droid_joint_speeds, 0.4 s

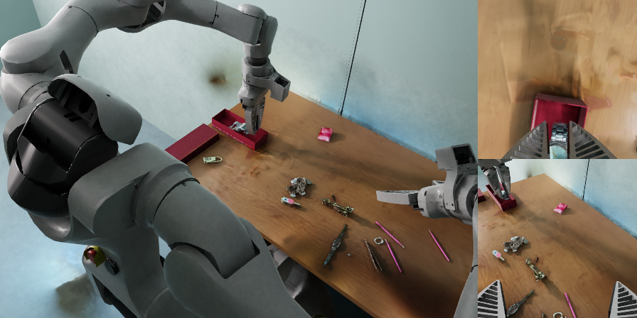R joints -101 -77 29 -109 42 -44 62, 494 -307 232, 41 58 -70, 82 -58 0, 119. L joints -11 28 116 -73 -36 48 -59, 580 189 56, -1 0 -100, -98 -20 1, 21. Camera -224 -457 983, 52 46 -72, 66 -75 0

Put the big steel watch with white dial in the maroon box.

[0.00, 0.00, 0.00, 0.00, 0.00, 0.00, 0.00, 0.00, 0.12, -0.09, -0.03, 0.12, 0.00, -0.01, 0.06, 0.91]
